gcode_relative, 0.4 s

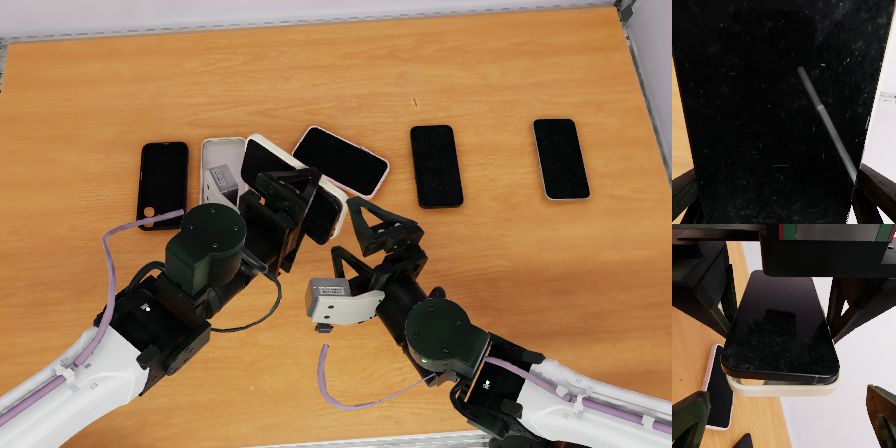R 272 -33 204, 87 47 -16, 29 -23 93, 91. L 321 18 200, 68 -61 -40, 32 -25 92, 75. Camera 58 -6 816, 35 -2 -94, -7 -100 -1

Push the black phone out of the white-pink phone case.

T1 G91 G1 X0.0 Y-0.4 Z-0.5 A-0.1 B0.0 C0.0 S92.4
T2 G91 G1 X0.2 Y-0.4 Z-0.7 A0.1 B0.0 C-0.3 S60.4
